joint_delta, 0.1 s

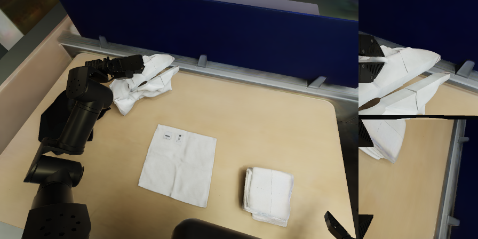R joints 42 -9 -61 -139 -15 38 68, 275 -448 132, 76 32 -57, 39 -92 1, 108. L joints -31 44 -10 -95 -32 24 -59, 649 383 186, 78 -9 -62, -61 -31 -72, 9. Camera 143 65 767, 43 12 -89, 26 -97 0

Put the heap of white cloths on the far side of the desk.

L500500500500500500500491
